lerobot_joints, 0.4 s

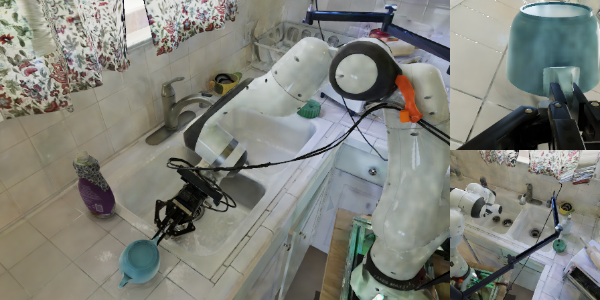R joints -36 28 34 -126 80 118 10, 563 196 64, 19 95 -24, 92 -9 39, 9. Camera 214 564 761, 30 -70 -64, -92 -39 0
{"j1.pos": -35.9, "j2.pos": 28.1, "j3.pos": 33.9, "j4.pos": -125.8, "j5.pos": 79.6, "j6.pos": 118.5, "j7.pos": 10.1, "grip.pos": 10}

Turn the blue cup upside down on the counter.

{"j1.pos": -32.2, "j2.pos": 31.3, "j3.pos": 30.9, "j4.pos": -124.2, "j5.pos": 79.0, "j6.pos": 118.3, "j7.pos": 32.1, "grip.pos": 0}
